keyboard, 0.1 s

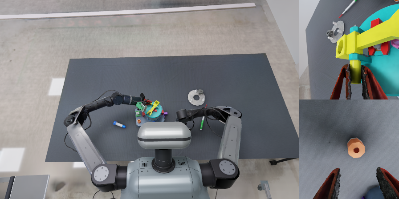R 165 1127 274, -4 100 -5, -88 -5 -46, 39. L -18 1010 419, 85 52 7, -39 71 -59, 12. Camera 1189, -2 92 40, 100 2 0

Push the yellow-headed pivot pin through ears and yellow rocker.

R> s2 q1 L> x12
